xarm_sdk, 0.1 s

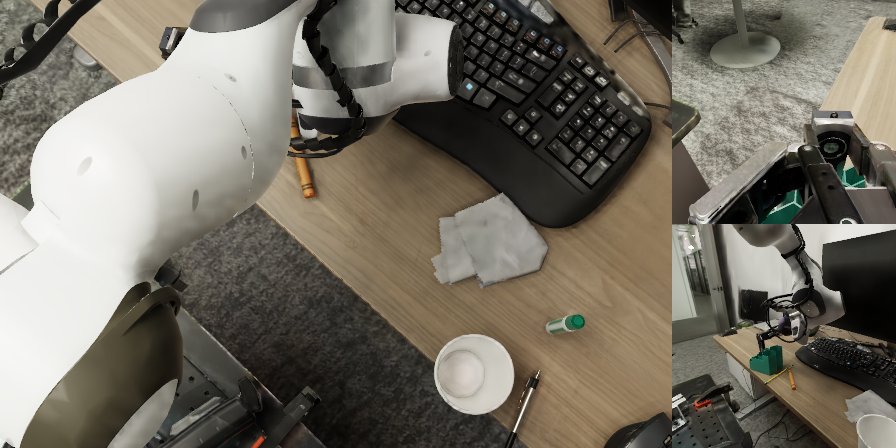R 545 279 140, -46 77 -43, 86 50 -3, 28. Camera 408 -121 1052, 13 13 -98, 71 -70 0
arm.set_servo_cartesian([544.9, 278.5, 140.1, -176.1, -64.2, 116.6])
arm.set_gripper_position(267)

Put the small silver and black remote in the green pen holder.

arm.set_servo_cartesian([546.8, 277.3, 129.3, -176.7, -64.3, 117.2])
arm.set_gripper_position(0)
